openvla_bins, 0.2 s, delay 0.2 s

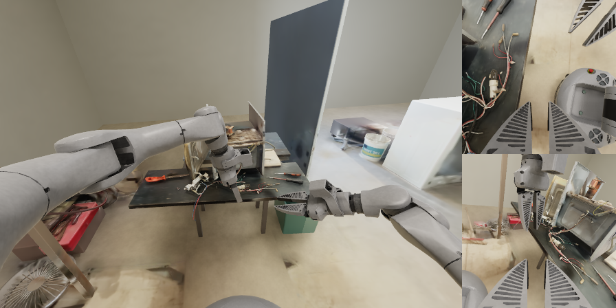R 187 188 713, -72 18 67, 41 -67 62, 32. L 29 173 766, 27 78 57, 20 53 -82, 31. Base. Camera 615, -2 -87 -50

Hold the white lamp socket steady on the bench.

128 128 128 128 128 128 70 128 128 128 128 128 128 70 136 126 129
